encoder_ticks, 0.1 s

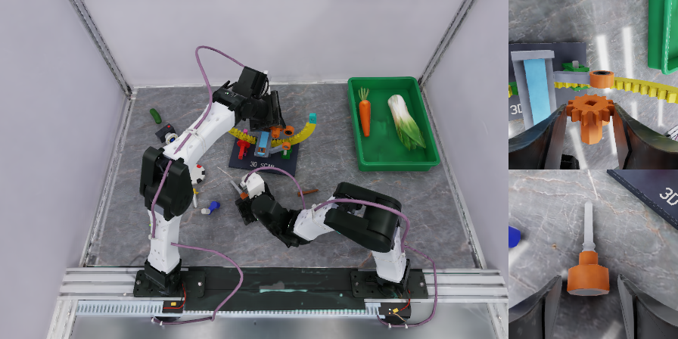R joints 65 114 45 43 26 11, 249 86 19, 73 55 -42, 60 -80 0, 56. L joints -29 118 109 -41 12 -32, 425 -2 172, 44 -49 -75, -15 -86 48, 46. Camera -149 24 948, 48 4 -88, 1 -100 -4
2792,3347,2565,2532,2343,2177,56,1716,3389,3284,1583,2181,1679,46

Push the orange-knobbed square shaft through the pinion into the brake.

2792,3347,2567,2528,2342,2176,56,1716,3389,3284,1583,2181,1679,31
